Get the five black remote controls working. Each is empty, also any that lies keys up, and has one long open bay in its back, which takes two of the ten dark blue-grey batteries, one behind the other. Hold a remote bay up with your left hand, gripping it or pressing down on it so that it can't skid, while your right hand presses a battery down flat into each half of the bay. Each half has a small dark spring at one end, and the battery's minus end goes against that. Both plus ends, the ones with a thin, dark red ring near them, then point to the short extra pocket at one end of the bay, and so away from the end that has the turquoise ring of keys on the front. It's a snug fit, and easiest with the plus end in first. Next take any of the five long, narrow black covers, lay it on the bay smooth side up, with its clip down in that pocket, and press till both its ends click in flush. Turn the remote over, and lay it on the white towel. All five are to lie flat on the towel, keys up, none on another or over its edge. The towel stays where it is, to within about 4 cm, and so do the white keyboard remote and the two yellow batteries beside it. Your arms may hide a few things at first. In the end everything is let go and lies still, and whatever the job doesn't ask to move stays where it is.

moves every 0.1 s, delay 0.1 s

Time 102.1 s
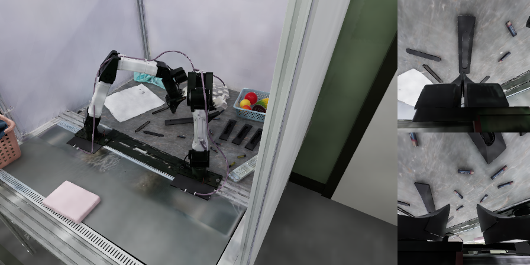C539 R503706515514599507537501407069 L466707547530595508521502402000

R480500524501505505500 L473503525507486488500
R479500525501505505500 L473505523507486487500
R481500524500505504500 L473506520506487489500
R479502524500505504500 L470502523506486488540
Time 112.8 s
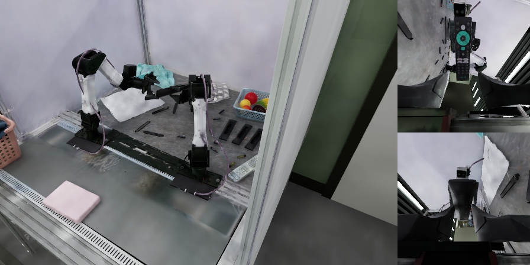C539 R463687567428499570487599489043 L446686562598510481513402517086

R500503501 L500500502
R501503501
R500503501
R500503501
R500503501 L501499502
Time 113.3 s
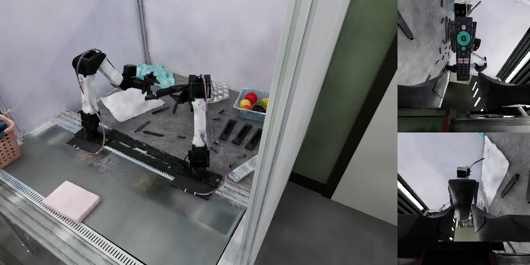C539 R463687567428499570487599489043 L446686562598510481514402517086

R500503500 L501499502
R500502500 L501499502
L501499502
L500499502
hold
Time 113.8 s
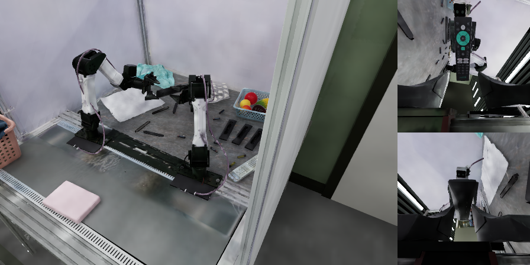C539 R463688567428499570487599488043 L446686562598510481514402517086

hold
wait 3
L507501500
L513503499501499500500
L518503499
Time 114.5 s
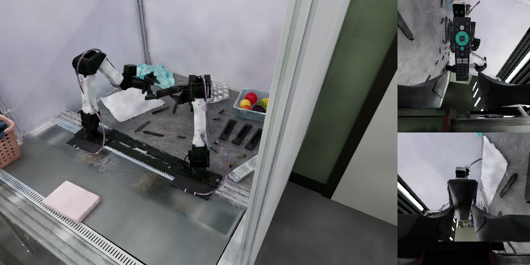C539 R463688567428499570487598488043 L446686562598511481514402517086

L519502497
L517499498
L512496501502498498500
L511496501502498498500
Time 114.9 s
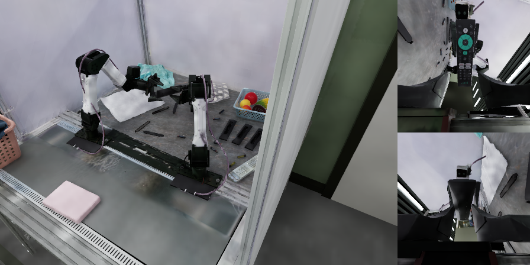C539 R463688567428499570487598488043 L451688561597512480515403517086

L511496501501498498500
L512496499
L513497499
L511496499
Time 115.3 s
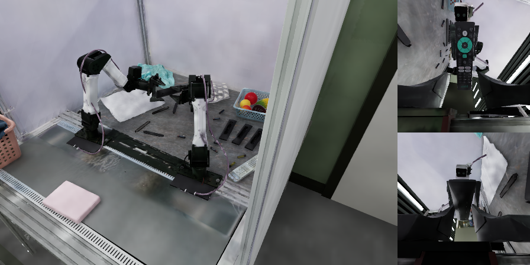C539 R463688567428499570487598488043 L453688561598511481514402516086

L508496500
L505496500
L504496501
L504496500
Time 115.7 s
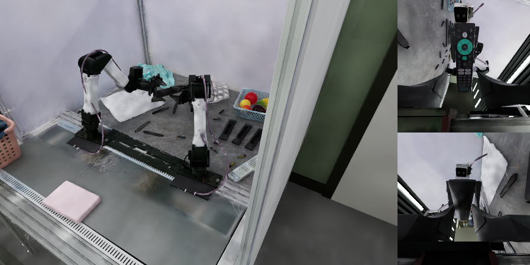C539 R463688567428499570487598488043 L455689561598511481514402516086

L503496500
L503496499
L502497500
L501498500
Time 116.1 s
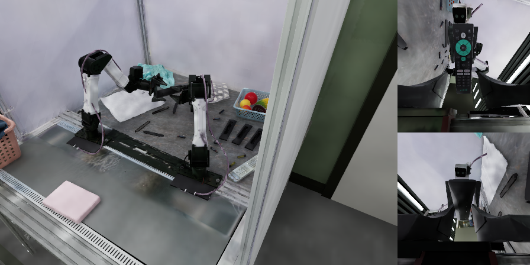C539 R463688567428499570487598488043 L456688561598511482514402516086

hold
hold
hold
L500500500500500500460
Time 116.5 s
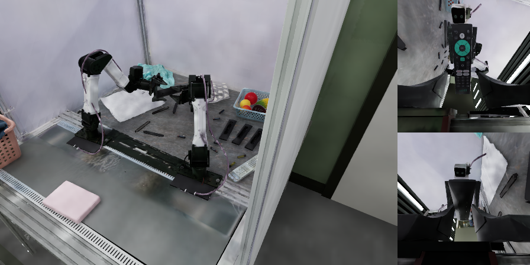C539 R463688567428499570487598488043 L456688561598510482513402516086

L500500500501500500460
L500500500500500500460
L500500500500500500460
L500500500501500500460
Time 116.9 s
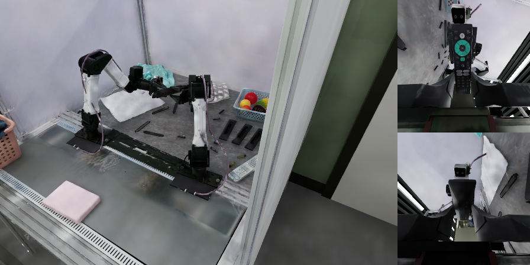C539 R463688567428499570487598488043 L456688561598510482513402516044

L500500500501500500460
L500500500500500500460
R500500500500500500519
R500500500500500500519
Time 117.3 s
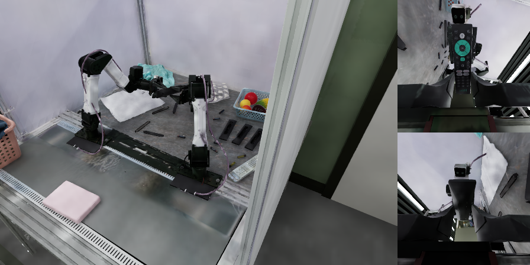C539 R463688567428499570487598488043 L456688561598510482513402516044

R500500500500500500518
hold
hold
hold
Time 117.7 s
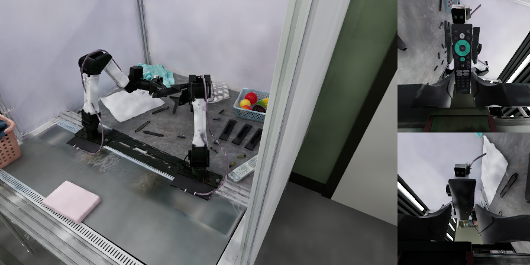C539 R463688567428499570487598487061 L456688561598510483513402516044

hold
R511501489 L486500503
R522501479 L472499506
R523500479 L471499506
R529492477502499497500 L466501507505502504490
R529485476504497494500 L466502503510504508490
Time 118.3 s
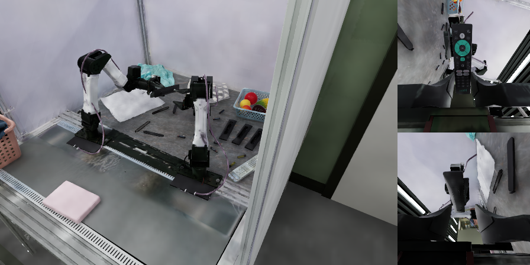C539 R469693562430503572486597482061 L452689565598511485513402516044

R530489473502495487500 L466503502515507511490
R532498475498494481500 L467502506519508512490
R531508478494494477500 L466507507519508513490
R529517477490492476500 L464513503517508515490
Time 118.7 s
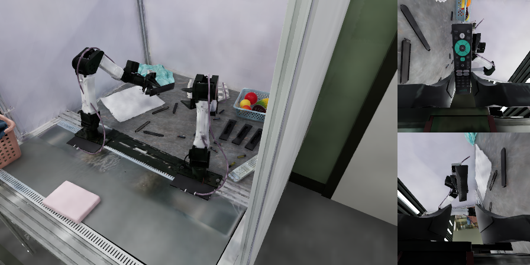C539 R480689557431509572497599484061 L444689570596523485523403500044

R529521478488492475500 L463517501516507517490
R530521477488492475500 L463517502516506517490
R529520473487491475500 L464518504516506517490
R530519472487492475500 L464519506515506517490
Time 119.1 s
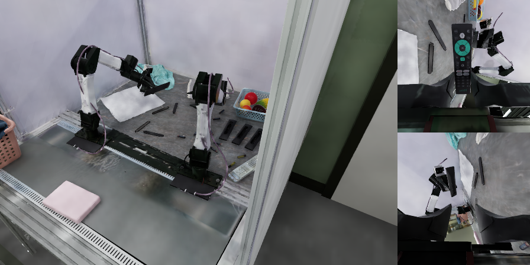C539 R490693553434531568520595476061 L436692575591539487536409479044

R531517472488492474500 L465519507515505517490
R532517471488493474500 L465519509515505517490
R533516470488493474500 L465519509515505517490
R534515471488493474500 L466517511515505517490
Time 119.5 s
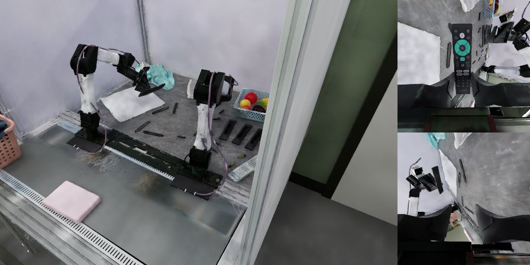C539 R499697549440550562540586469061 L428695579584553491547420463044

R535514472488493474500 L466516513516505516490
R536514473488493474500 L466516513516504516490
R536515474487494475500 L466515514517504516490
R537515474487494475500 L466513515517504516490
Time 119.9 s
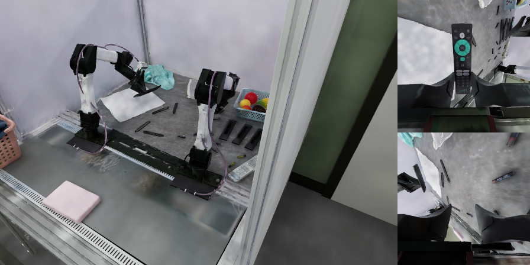C539 R511702542454571553564568464061 L419701585573568500557438446044

R538515475487495475500 L467510515518504516490
R539515475487495475500 L466508515519504515490
R540515476486495475500 L466507516520504515490
R541514476486495475500 L466506516521503515490
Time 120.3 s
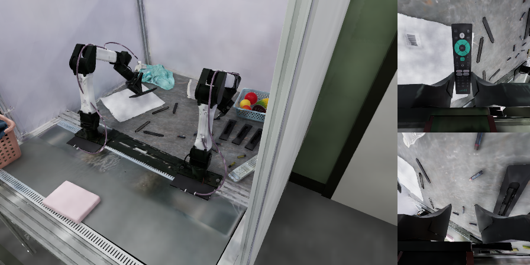C539 R521706537472585544579547461061 L411705590562578509562457434044

R540512478487495476500 L467506515520503514490
R536512480488496479500 L470506512518503513490
R531511482489496482500 L473505511515502511490
R522508486491497488500 L479503507511501507490
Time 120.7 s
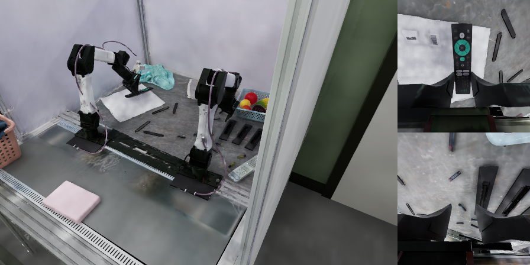C539 R531708532491593536589524461061 L404707596552583520563478426044

R518507487492497490500 L482501506510501506490
R515507488493498492500 L484500504509501505490
R515507489493498492500 L485499503508500504490
R513508489493498493500 L485499502507500504490
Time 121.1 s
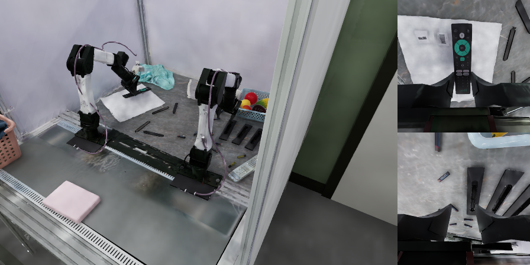C539 R536709530500595532591513462061 L401709598547584526563489423044

R513508489494498494500 L486498502507500503490
R512509489494498494500 L486499502507500503490
R511509489494499494500 L486499502507500503490
R509509490494499496500 L488498501506499503490
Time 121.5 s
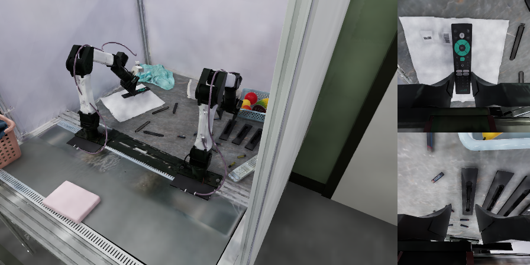C539 R539710529506595530593506463061 L398710600545584530562495422044

R506508491495499498500 L490497500504499501490
R503507492495499499500 L492496498503499501490
R502507493496499500500 L493496497
R502507493496499500500 L493496496
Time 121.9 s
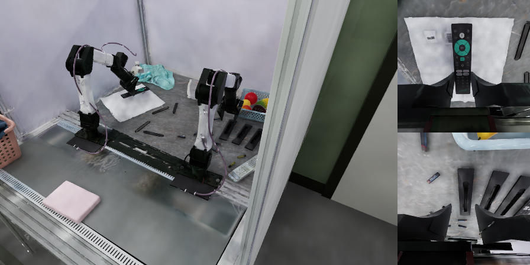C539 R540710529509595529593503463061 L397710601543584532562498421044

R501507493496499500500 L493496496
R501507493496499501500 L494496496
R500506494496500501500 L496498498
R499503495
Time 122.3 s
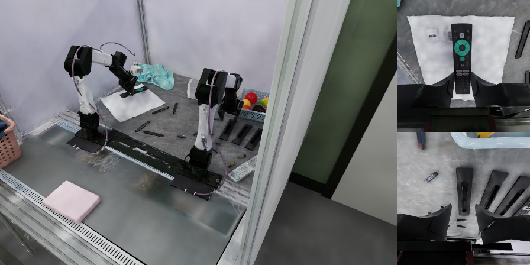C539 R541711528509596528593502463061 L396708600543584534562500422044

R498501496 L500502499
R498499497 L500502499
R499498499
R499498500
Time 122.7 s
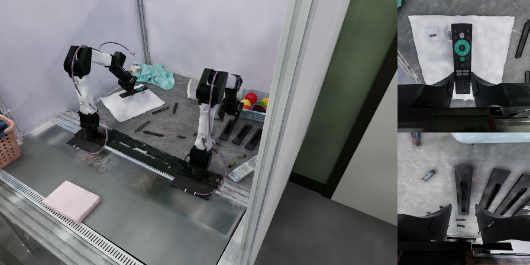C539 R541712527508596525593502463061 L396708600543584534562500422044

hold
R500498501
R500498502
R500498502
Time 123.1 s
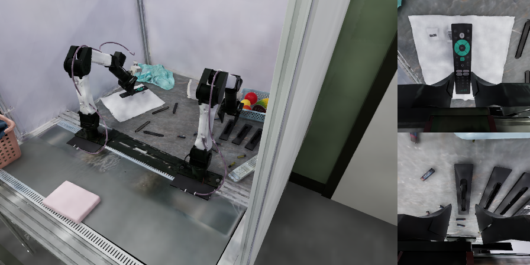C539 R541712526508597524593502463061 L396708600543584534562500422044

R500498502
R500498502
R500498502
R501507502 L500510499
R502514502 L500517499
R502520501 L499522498
R501520500 L500518500
R501521500 L500516502
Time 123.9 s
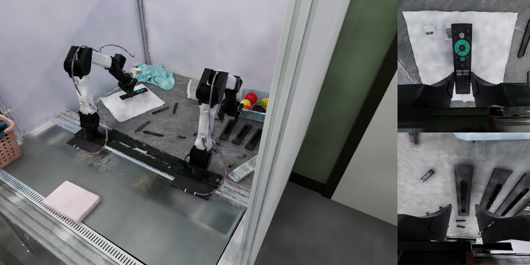C539 R541714526508596525593502463061 L395712599543584534562500422044

R502518502 L501515504
R502517502 L500516502
R502517501 L500517501
R502514500 L500513500
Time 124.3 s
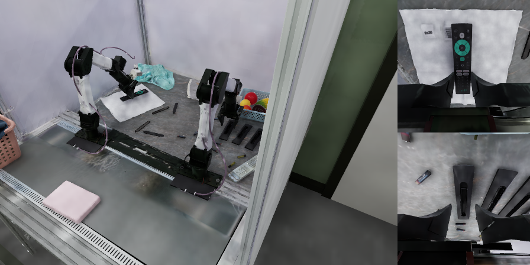C539 R541718527508596525593502463061 L395714599543583535562501422044

R501515500 L500513501
R501515500 L501513501
R501515499 L501514501
R501513499 L500513500
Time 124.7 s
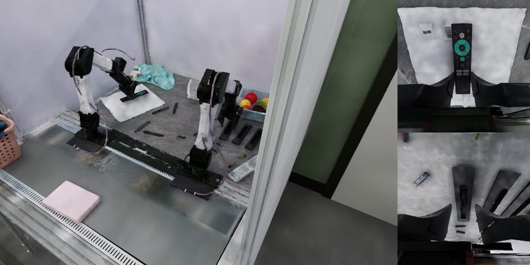C539 R541720527509596526593502463061 L395716599543583535562501422044

R501510499 L500510499
R501508499 L500508500
R501508499 L500507499
R501508498 L500507499
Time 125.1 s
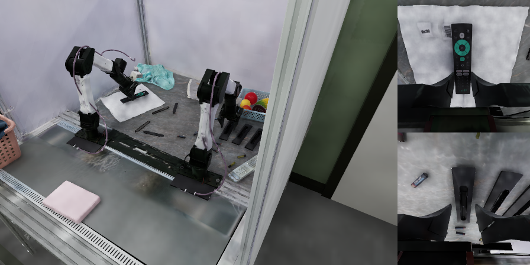C539 R541721527509596526593502463061 L395717600543583535562501422044

R501507498 L500507499
R501505499 L500507499
L500505499
L500502499
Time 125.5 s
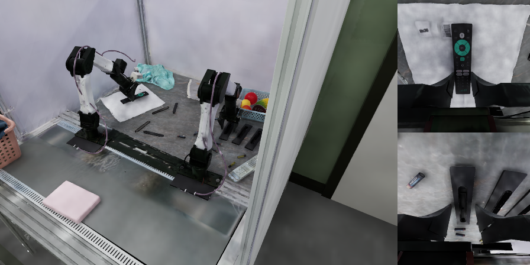C539 R541723526508596525593502463061 L395719599543584534562500422044

hold
hold
hold
R499500499500500500460 L501499500500500499514
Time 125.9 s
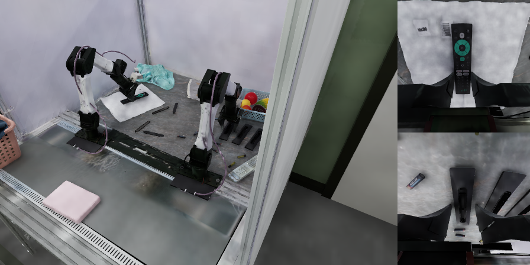C539 R542723527509596525593501463061 L395719599542584534562500422044

R499500499500500500460 L501499500500500499508
R499500499500500500460 L501499500500500499508
R499499500500500500460
R499499500500500500460
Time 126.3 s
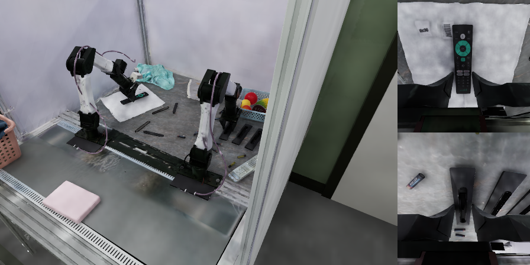C539 R541723527508596525593502463043 L395719600543584534562500422052

R499499500500500500460
hold
R501485503505500498490 L500496499501500500500
R502470506509500496490 L500492500502500500500
R503466507510500495490 L500490500
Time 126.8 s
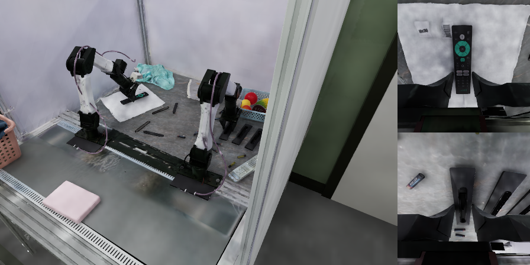C539 R541723526509596526593502463043 L395719600543583534562500422052

R492458513511502495490 L500486501504500499500
R481457517511505495490 L500483501505500499500
R478464516508506497490 L500481502506500499500
R466471515505508499490 L500481502506500499500
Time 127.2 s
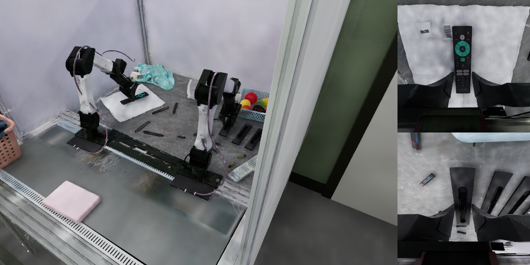C539 R539715528513594533593501462043 L395718600544583535562501422052

R463476514503510500490 L500482502505500499500
R459477514502513500490 L500483502505500499500
R470476514503511500490 L500485501504500499500
R470475516504513500490 L500485501505500499500
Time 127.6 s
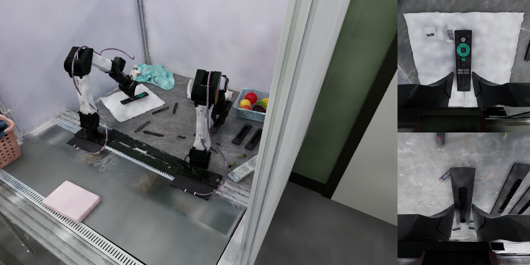C539 R527713531513594531591501458043 L396714600544581538562503422052

R470475517504514500490 L500484501505500499500
R463476518503515499490 L500483501505500499500
R468480516503511500490 L501484502505500499500
R467485514501512500490 L501484502505500499500
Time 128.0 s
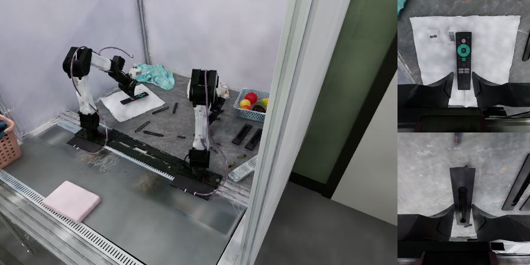C539 R518710534515594530587501451043 L396712601545580540562504422052

R468491512499514501490 L501483502505500499500
R463493513498515500490 L501482502506500499500
R468492512500512500490 L501483502505500499500
R467493511500512500490 L503484499505499498500
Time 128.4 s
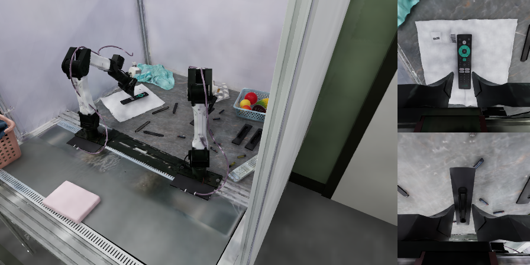C539 R505708538516595528583502444043 L396710601545578542562506422052

R468493511500513500490 L505485497505499498500
R462494515500514500490 L506484495505498497500
R468495512500511500490 L505485497505498497500
R467497510500512500490 L509484495505498497500
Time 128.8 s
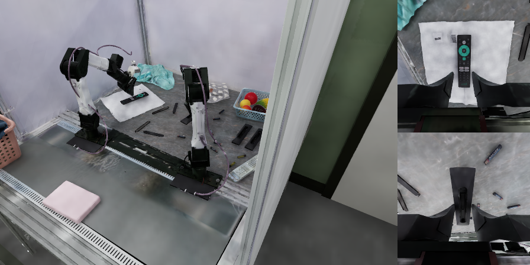C539 R494709541517595525578502438043 L395707600546577544563507423052

R467498510499513500490 L513486492505497496500
R462498514500514500490 L516486489505497495500
R468497512500511499490 L512486492505496496500
R467499508499511499490 L511486493505495496518
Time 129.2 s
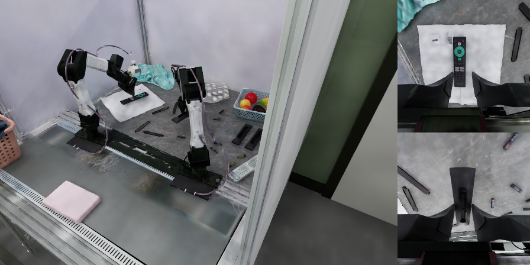C539 R483710544518596522573503431043 L398706596549574546564506423052

R467499508499513499490 L512487492505494496518
R462499512499514500490 L514489488504493496514
R469499508500511499490 L511489492504494496500
R476509504499509499490 L514488489505493495500
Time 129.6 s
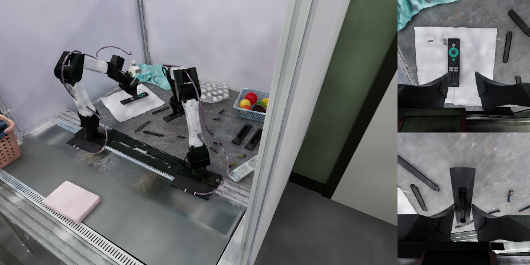C539 R472712547518596520567503425043 L402704592550572548565504424069

R484517502499509499490 L516488486505491494500
R490513504500507498490 L514490487505492495500
R493514504501505498490 L515488487505492494500
R494509505502503499490 L513487491505491494500
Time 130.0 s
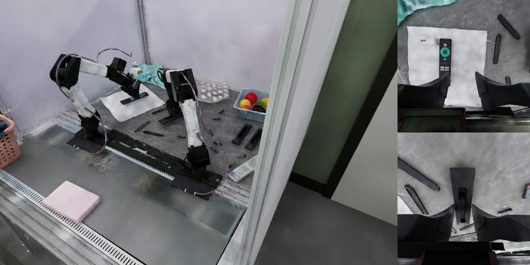C539 R467718547519597515562500421043 L407704586552569550568502426070

R496507506503502499490 L514489489505491494500
R498506503502502498490 L510490493504493495500
R499507500 L508490497505492496500
R500507500 L506490499504492496500
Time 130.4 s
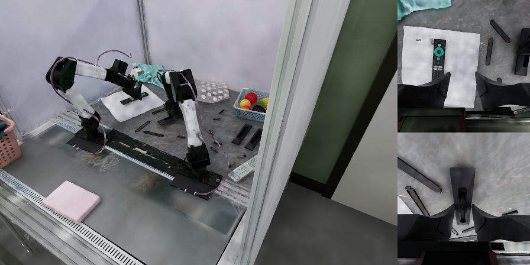C539 R466720548519597517561502421043 L410703581553566553570500429070

R499506500 L507491497504493496500
R499506500 L507491497504494496500
R500506499 L506490498505494496500
R500506499 L507491498505494497500
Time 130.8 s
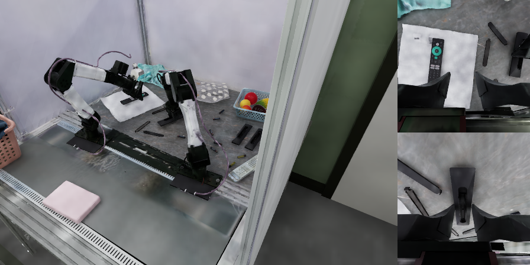C539 R466721549519597517561502421043 L412703578553565555573499431070

R500505498 L507491498505494497500
R500504499 L505491500504495497500
R500503499 L502491503504495497500
R500503499 L501491505504495498500
